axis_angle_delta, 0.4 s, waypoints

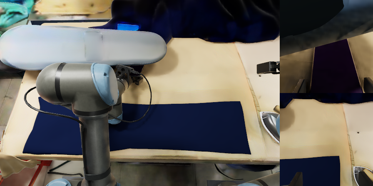R 375 -380 413, 45 -1 -89, 0 -100 1, 87. L 630 104 8, 77 -28 -58, -34 -94 1, 88. Camera 15 5 960, 46 5 -89, 3 -100 -5

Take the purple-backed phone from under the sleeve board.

left position: 0.0 0.0 0.1; rotation: -0.03 -1.00 0.02 0.6; gripper: 4.8
